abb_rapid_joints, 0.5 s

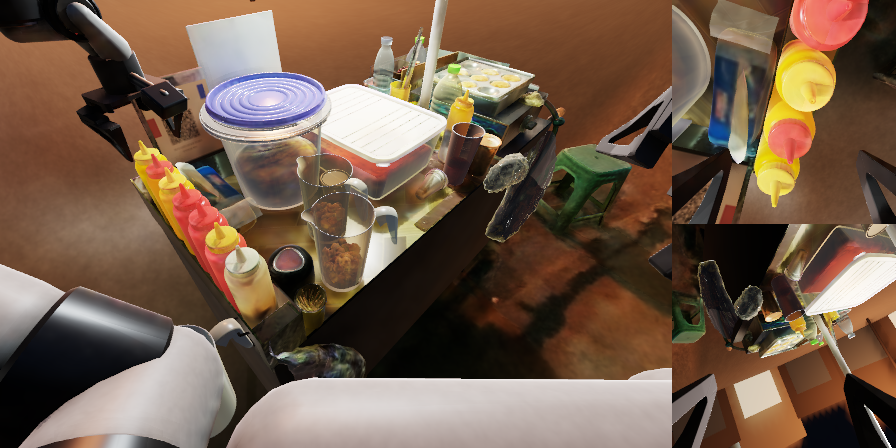R joints 47 64 125 -146 24 -42 -82, 320 -248 339, 78 2 -63, 29 88 39, 89. L joints 26 135 45 -89 38 -32 -86, 520 376 249, -2 1 -100, -86 51 2, 89. Torso joints 679. Base. Camera 65 60 516, 70 1 -71, 1 -100 0
T_ROB_R: MoveAbsJ [47.0,64.1,125.1,-146.4,24.3,-42.4,-82.4], vmax, fine, tool0;
T_ROB_R: g_MoveTo 89.0;
T_ROB_L: MoveAbsJ [25.8,135.1,44.8,-88.9,38.0,-32.4,-86.0], vmax, fine, tool0;
T_ROB_L: g_MoveTo 88.5;
Set_torso [678.9];
Set_base [0.0,0.0,0.0];

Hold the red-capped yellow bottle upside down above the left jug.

T_ROB_L: MoveAbsJ [27.8,140.2,40.8,-82.4,40.9,-38.3,-83.4], vmax, fine, tool0;
T_ROB_L: g_MoveTo 89.8;
